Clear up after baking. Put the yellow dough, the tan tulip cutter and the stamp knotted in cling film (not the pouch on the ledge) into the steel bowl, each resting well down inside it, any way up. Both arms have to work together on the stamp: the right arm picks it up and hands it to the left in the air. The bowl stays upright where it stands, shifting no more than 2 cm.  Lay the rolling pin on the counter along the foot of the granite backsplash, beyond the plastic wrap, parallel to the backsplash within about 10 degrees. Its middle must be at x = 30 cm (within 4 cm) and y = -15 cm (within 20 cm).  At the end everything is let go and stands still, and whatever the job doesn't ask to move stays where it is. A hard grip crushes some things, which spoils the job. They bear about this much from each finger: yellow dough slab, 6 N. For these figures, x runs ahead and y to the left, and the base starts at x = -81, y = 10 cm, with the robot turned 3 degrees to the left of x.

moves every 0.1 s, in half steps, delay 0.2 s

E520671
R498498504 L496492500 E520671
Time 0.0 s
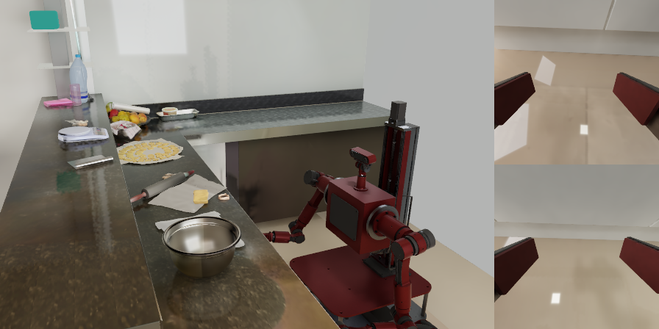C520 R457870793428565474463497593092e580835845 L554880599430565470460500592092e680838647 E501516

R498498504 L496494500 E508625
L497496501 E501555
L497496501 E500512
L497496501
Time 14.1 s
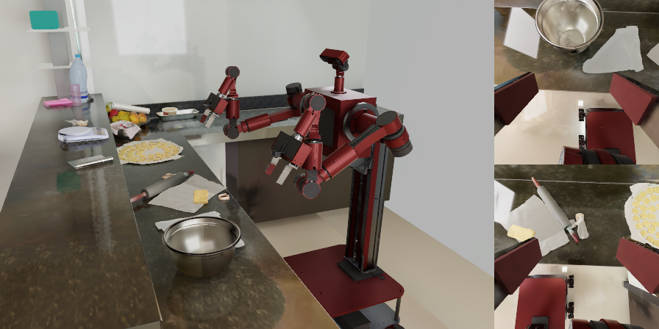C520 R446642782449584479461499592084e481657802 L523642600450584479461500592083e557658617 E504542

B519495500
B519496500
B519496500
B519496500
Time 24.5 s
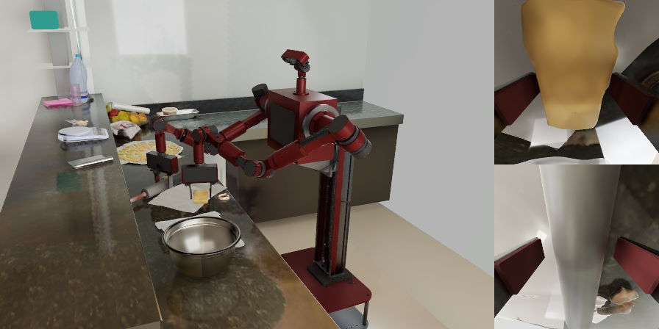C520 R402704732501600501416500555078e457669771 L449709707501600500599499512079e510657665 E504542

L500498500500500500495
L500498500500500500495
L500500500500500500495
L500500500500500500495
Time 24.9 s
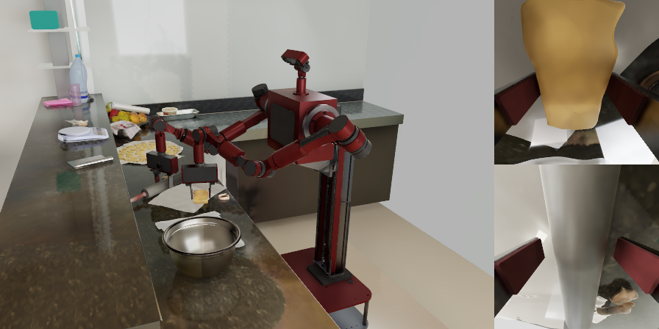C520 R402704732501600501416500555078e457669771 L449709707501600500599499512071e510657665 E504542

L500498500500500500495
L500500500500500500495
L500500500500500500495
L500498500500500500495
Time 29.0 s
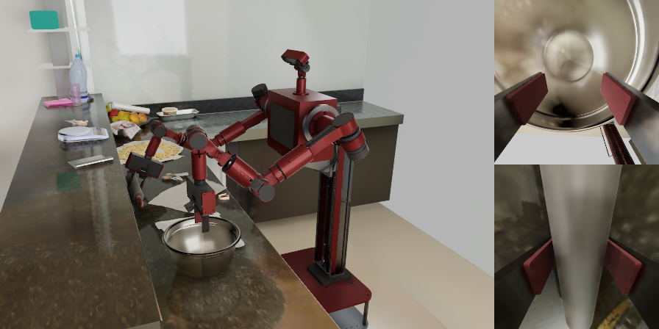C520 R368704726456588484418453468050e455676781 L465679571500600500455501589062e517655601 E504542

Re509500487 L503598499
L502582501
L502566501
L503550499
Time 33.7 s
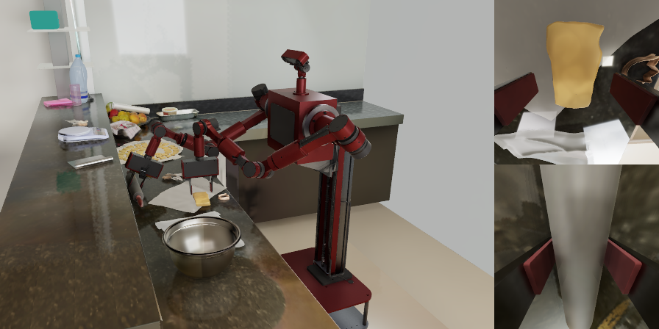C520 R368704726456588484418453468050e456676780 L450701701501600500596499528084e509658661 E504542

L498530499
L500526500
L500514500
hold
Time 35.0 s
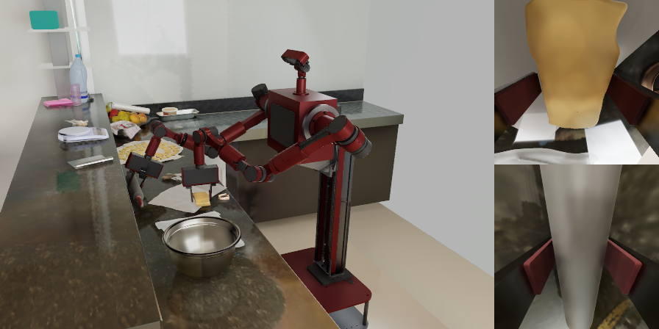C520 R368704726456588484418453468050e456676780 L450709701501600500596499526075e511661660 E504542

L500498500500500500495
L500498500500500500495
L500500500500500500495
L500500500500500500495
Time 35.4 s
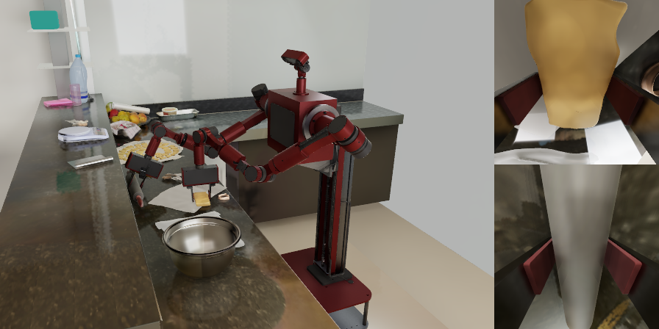C520 R368704726456588484418453468050e456676780 L450709701501600500596499526068e511661660 E504542

L500500500500500500495
L500498500500500500495
hold
hold
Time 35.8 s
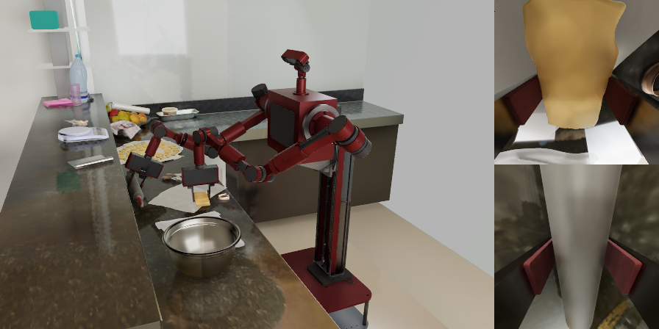C520 R368704726456588484418453468050e456676780 L450709701501600500596499526062e511661660 E504542

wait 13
L500494500
L500488500
L500478500
L500470500
L500462500
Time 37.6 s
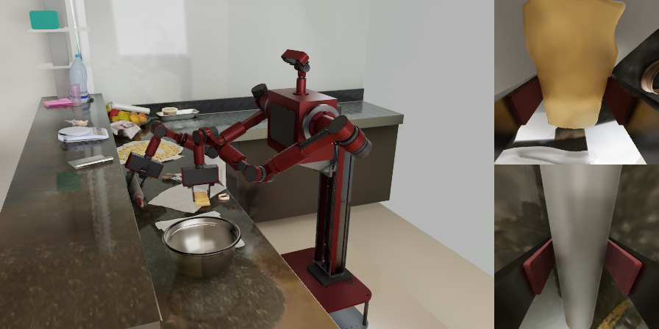C520 R368704726456588484418453468050e456676780 L450707700501600499596499527061e510660661 E504542

L499454502
L499472502
L500492500
hold
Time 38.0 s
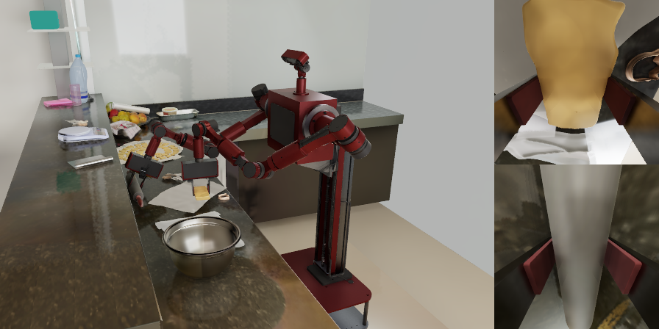C520 R368704726456588484418453468050e456676780 L450700700501600499596499526061e509657661 E504542

hold
hold
L502490487500494500500
L502482474500490500500
L505468449500480500500
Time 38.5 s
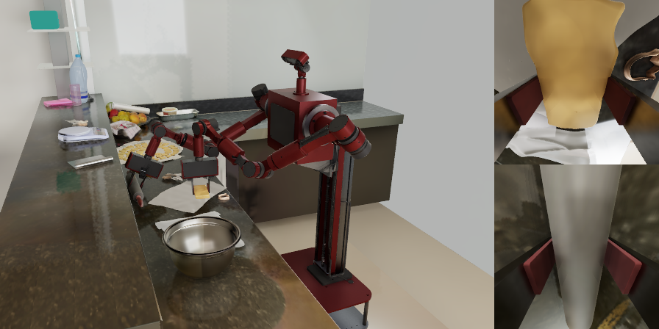C520 R368704726456588484418453468050e456676780 L450699700501600500596499528061e509657660 E504542

L508456426499472502500
L510446404499464502500
L512438390500458500500
L512438386500458500500
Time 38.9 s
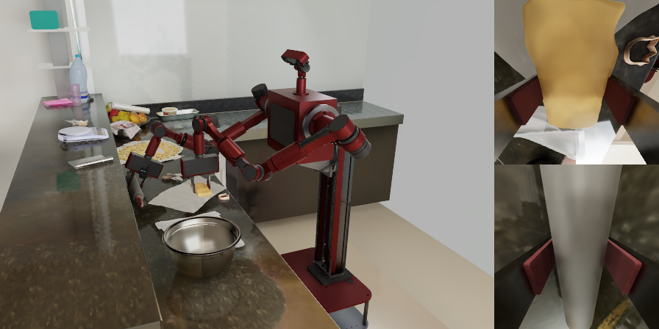C520 R368704726456588484418453468050e456676780 L452688682501600500586499551061e508658652 E504542

L512442386500456500500
L512450381500454500500
L513454379500454500500
L514464377500454500500
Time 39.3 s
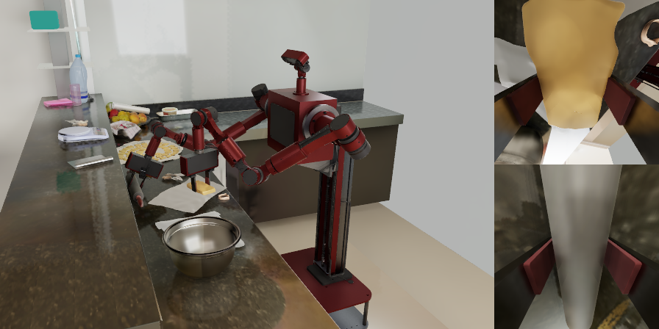C520 R368704726456588484418453468050e456676780 L455676657501600500564499577061e508657641 E504542

L513472375499452502500
L513480370499450502500
L515486371500452500500
L516494369500450500500
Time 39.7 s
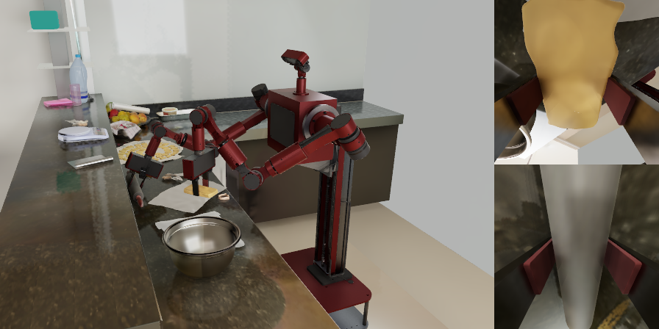C520 R368704726456588484418453468050e456676780 L458671633501600500536500593061e508656630 E504542

L514498369500450500500
L515498371500450500500
L516498369500450500500
L515498371500452500500e523482422
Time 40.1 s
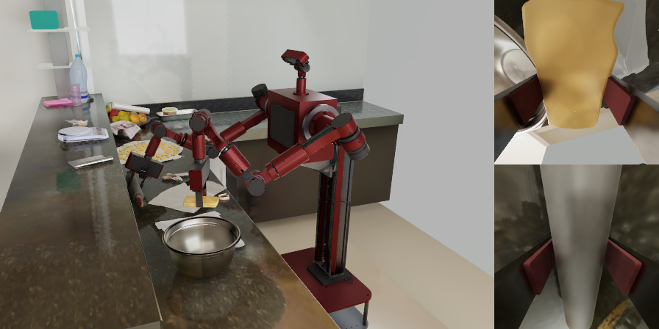C520 R368704726456588484418453468050e456676780 L461671601501600500494500600061e512654613 E504542

L516500369500450500500
L514520391500458500500
L511540411498466499500
L507566441498478499500
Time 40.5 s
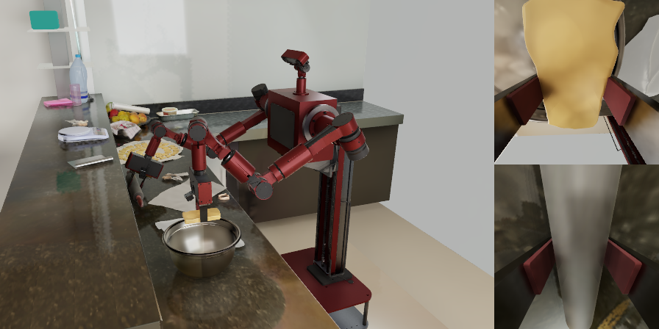C520 R368704726456588484418453468050e456676780 L464672578500600500463500593061e516653602 E504542

L505590467500488500500
L505600485
L502602496
L502584501
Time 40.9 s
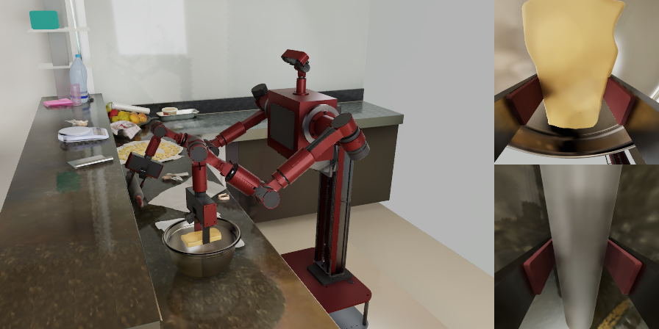C520 R368704726456588484418453468050e456676780 L465689570501600500453500588061e521660598 E504542

L504570502
L502552501
L503538499
L500518500
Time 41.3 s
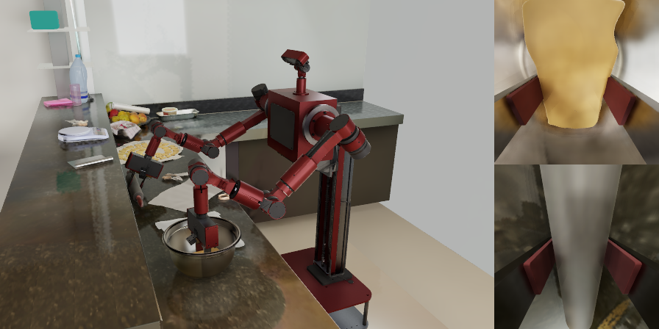C520 R368704726456588484418453468050e456676780 L465705570501600500452500588061e525669599 E504542

hold
hold
hold
R500500500500500500518 L501500498500500500516
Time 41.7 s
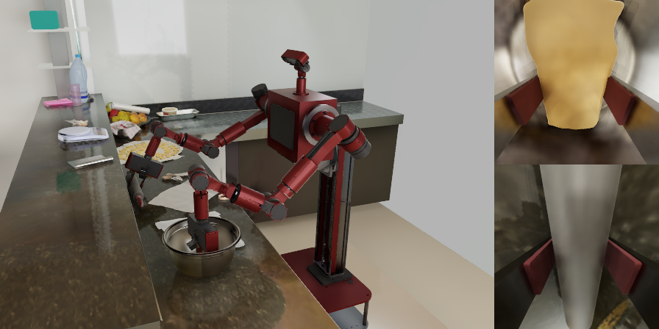C520 R368704726456588484418453468050e456676780 L465708570501600500452500588061e526671600 E504542

R500500500500500500518 L500500500500500500516
R500500500500500500510
hold
hold
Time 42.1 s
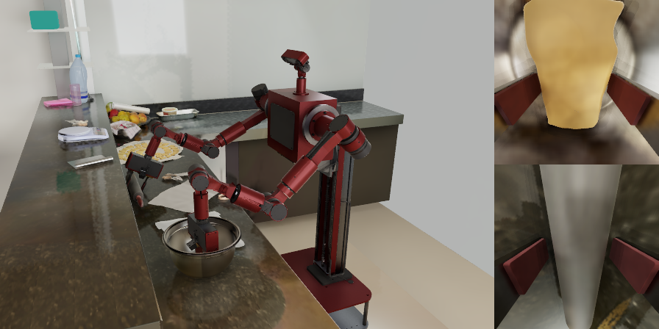C520 R368704726456588484418453468068e456676780 L465708570501600500452500588077e526671600 E504542

hold
R504494502 L500492500
R505488503 L500484500
R513474504 L500460500
R519460507 L500440500
R526454515497506496500 L498412499
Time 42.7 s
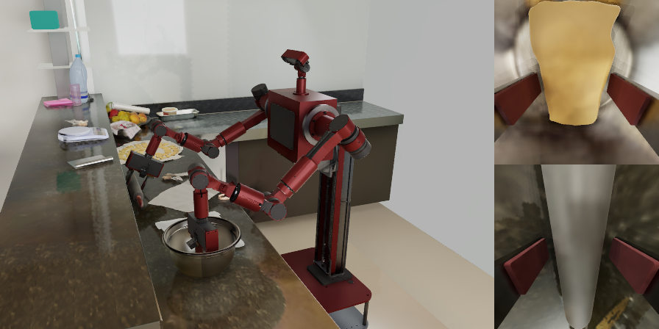C520 R370701727456588484418453468068e456676780 L465702570501600500452501588077e524667599 E504542

R533450523496512494500 L498390499
R536460531492524489500 L497388510499508502500
R537472538488534483500e508494484 L496396521499514502500
R533492546488542479494e508494484 L492424543500526500500
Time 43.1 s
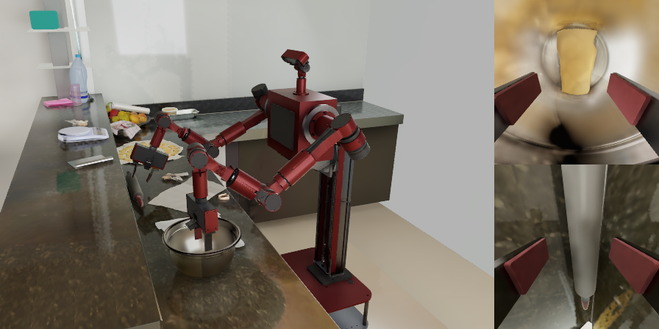C520 R376693732459590485412456479068e456675779 L466683570501600500454501589077e520658598 E504542

R532506547487550476494 L489448562500540500500
R530510551487554476500 L488476581500552500500
R530510551489554477500 L488494595500560500500
R530510551491554478500 L490500600500562500500
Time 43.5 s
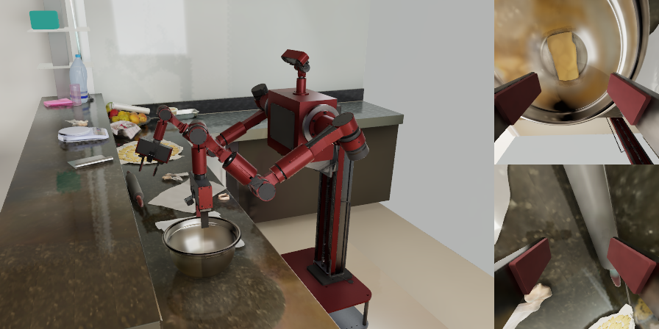C520 R383691742470595489406472517063e457674777 L463670582500600499481501598077e515652601 E504542

R530510551493556479500 L493500599501562498500
R530510551495556479500 L495500600501562498495
R530510551496556480500 L495500600500562500495
R530510551499556479500 L497502599500562500495
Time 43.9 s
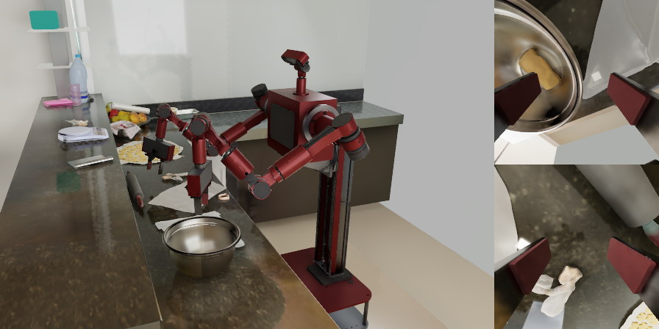C520 R390694755483598495422490562063e457674777 L461670607501600500535500594074e512655610 E504542

R530510551499556479500 L501502601500564500495
R530510551502558483500 L503502602500564500495e492500525
R530510551504558482500 L504502600501562498495e491496522
R517506529501530489500 L506506599501564498495
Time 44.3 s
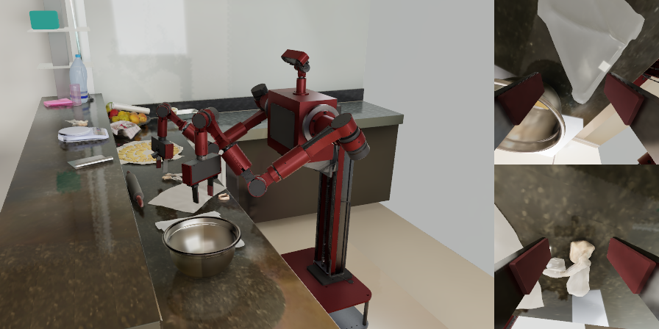C520 R396696764495600499451498587063e457674777 L461671626500600499571500571068e510656617 E504542

R504502506 L506508599500562500495
L508514600500562500495
L510518601500562500495
L512526600500562500495e496502527
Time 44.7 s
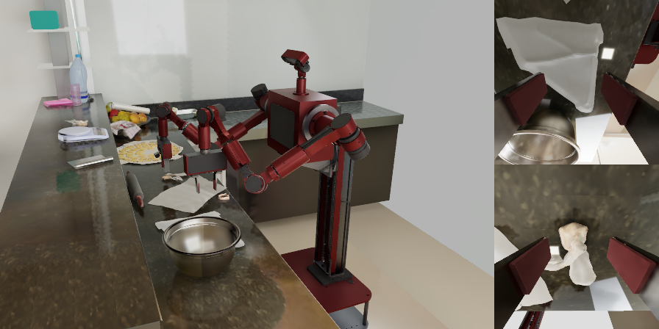C520 R398697768499600500464500593063e457674777 L463673650501600499597499524061e508656624 E504542

L514530601500564500500e496502525
L517536600500564500500
L519540601500562500500
L520544599500562500500
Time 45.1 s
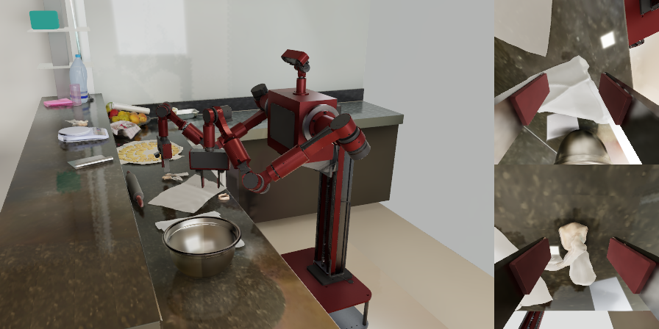C520 R398697768500600500464500593063e457674777 L465679669500600499598500481057e508658631 E504542

L521548600500562500500
L524552599501562498500
L526554600501562498500e513530572
Re496500509 L526556600500562500500e521536580
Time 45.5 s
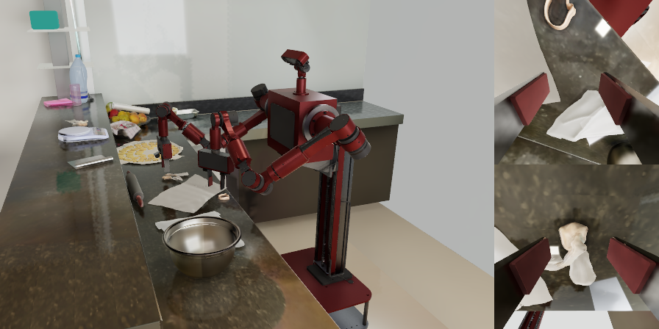C520 R398697768500600500464500593063e457674778 L470689691500600500577500437057e508661641 E504542

Re496500509 L529558604500562500500
L518532558500532500500
L504506513e506508514
Le504506509
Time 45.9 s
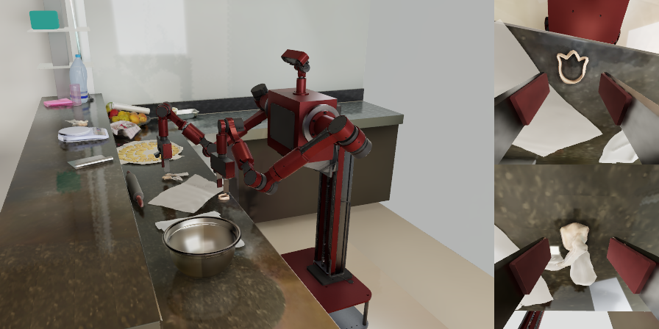C520 R399697768499600500463500593063e456674778 L475700710501600500547500412057e511665652 E504542

hold
hold
hold
R501506498 L503508499500502500500
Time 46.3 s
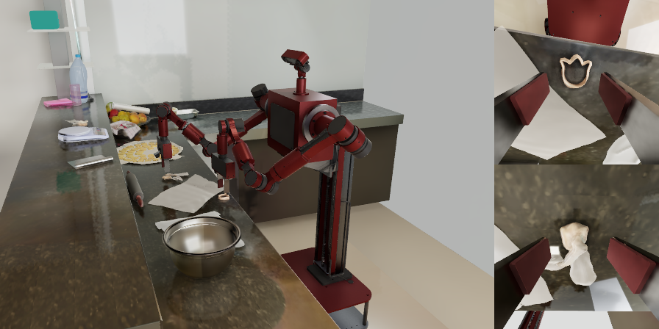C520 R399697768500600500463500593063e457675778 L475700709500600500547500412057e512667653 E504542

R502512496500498500500 L503516499500506500500
R504522496501494498500 L503524499500506500500e521532520
R504530496503494499500 L502530501500506500500e529542528
R504534497502496501500 L503532504
R504536497500496500500 L502530501
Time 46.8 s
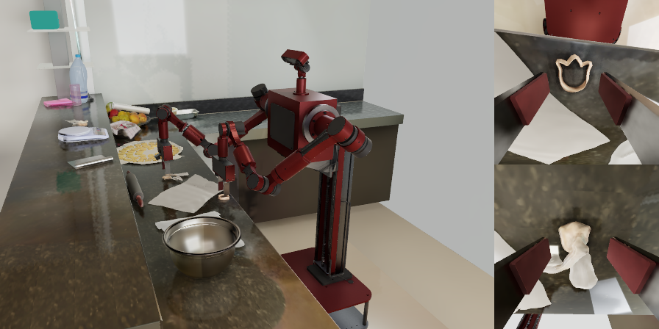C520 R399702768500600501461499592063e459677779 L475705710500600500543500410057e515671655 E504542

R503532499 L501516498e522524522
R500526500 L500504500e523524534
R500514500 L503502504
hold
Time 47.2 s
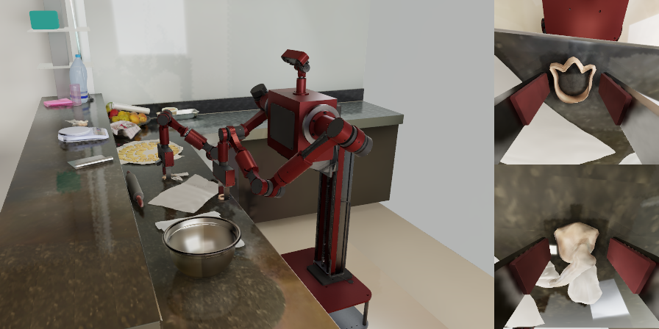C520 R399708768500600501459499591063e461680779 L475709709500600500543500410057e518675658 E504542

hold
hold
R501498498500500500460 L500500500500502500460
R500498500500500500460 L500500500500502500460
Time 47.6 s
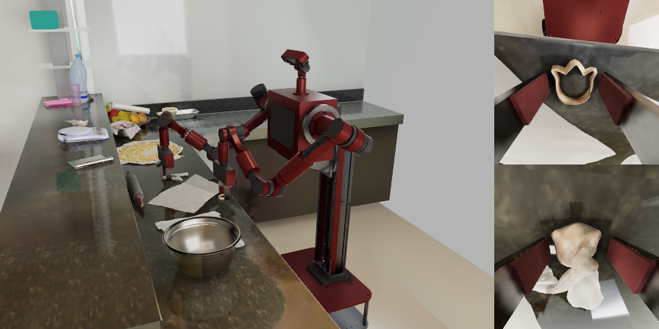C520 R400709768500600501459499591063e461680779 L475709709500600500543500410057e519676659 E504542

R500500500500500500460 L500500500500500500460
R500500500500500500460 L500498500500500500461
R500498500500500500460 L500498500500500500461
R500492500 L500492500
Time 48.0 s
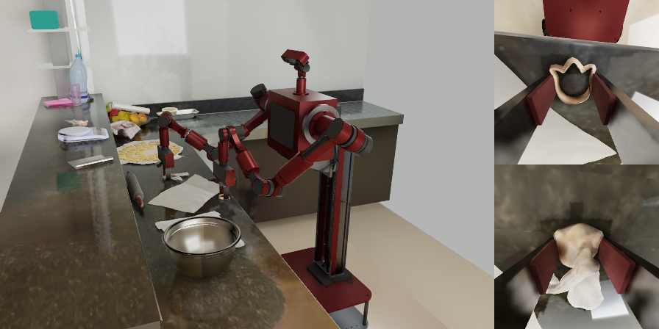C520 R400709767500600501459499591044e461680779 L475709709500600500542500409040e519676660 E504542

R500484500 L500486500
R502472496 L496472491500494500490
R503462495497502501490 L491458482502488501490e504496527
R509458478492506498490 L479446462503474504490e504498522
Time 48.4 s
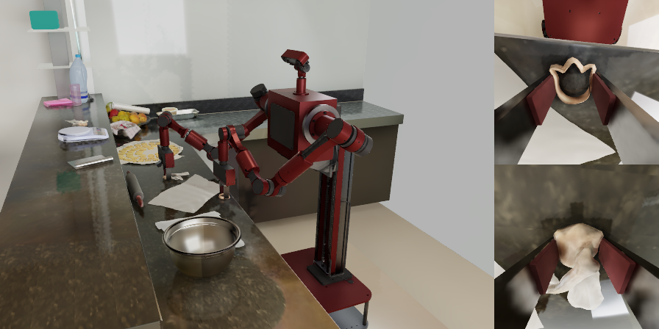C520 R400706767501600501459500591044e461679779 L475706708501600500544499410040e519675661 E504542

R515458461488512496490 L471442445504462506490
R523466440483518494490 L462440425505450507490
R530474426480520490490 L455440411506442510490
R535478417480522490490 L458442405506438510490
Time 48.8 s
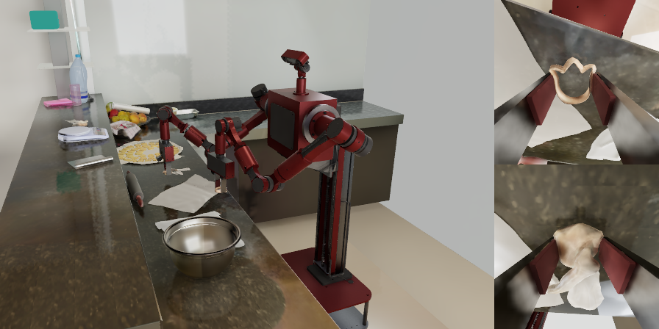C520 R403698759503600492468508594044e461675773 L469694698497600503567504426040e517673661 E504542

R537480413479524489490 L462446405507438508490
R537480413478524487490 L465450404508438506490
R538480414480524486490e528486462 L468452403506438505490
R539480412480522486490e529488465 L475456403506438505490
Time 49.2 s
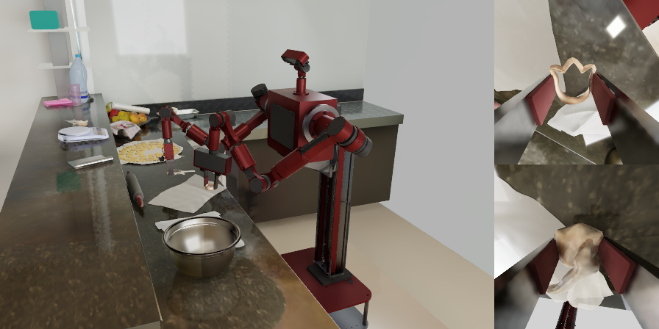C520 R412693739510596474491527596044e467670763 L460681674488599504595512471040e514669655 E504542

R537480413479522485490 L478460402507438504490
R521488450488512492490e521490477 L487478445504466502490e489484468
R522486451489510490490 L491482446504464502490
R532482427483520485490 L489478414506444501490
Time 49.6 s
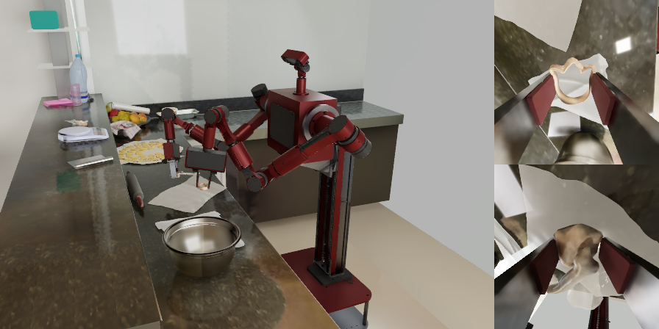C520 R418690725513592462505537593044e473667756 L456674659485599502599515505040e512665649 E504542

R537480413480522481490 L491480402508438502490
R538478411481520479490 L493484403508438502490
R538478414481520479490 L497490403507438499490
R538478414481520479490 L502494403507436499490
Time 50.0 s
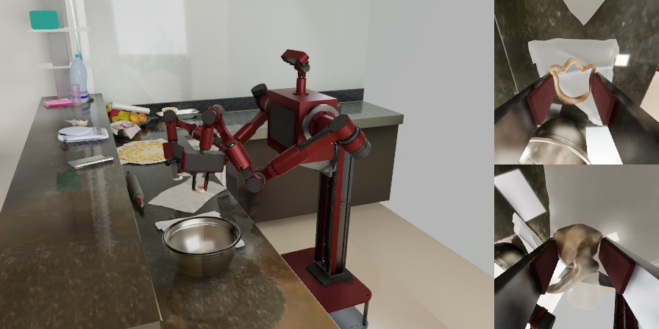C520 R425686709517584448526547584044e479664749 L454671640483599501586514548040e510663643 E504542

R538478414482518478490e536492478 L509496402507436499490
R539478412480518477490e536496482 L511496403506438496490
R521490453488510487490 L515498402507438495490
R505498489 L520498402507438495490
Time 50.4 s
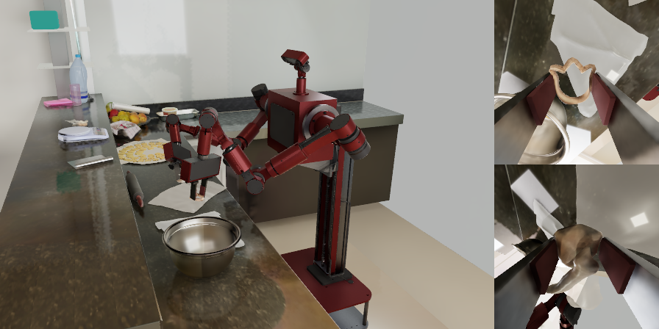C520 R432680690520572434546553571044e486661744 L456671618486599498554509584040e510660635 E504542

L523498404507438495490
L528498404507438495490
L532498404505438494490
Re493512510 L535498403506438492490
